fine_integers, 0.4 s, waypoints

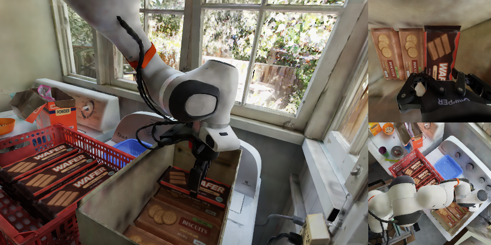R 595 -169 113, -3 1 -100, 94 34 -2, 75. Camera 240 -392 482, 70 60 -38, 68 -73 11
59523,-16913,11279,-17890,-25496,85,7532

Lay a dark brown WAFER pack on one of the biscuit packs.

59546,-16069,7337,-17932,-25706,-27,3602
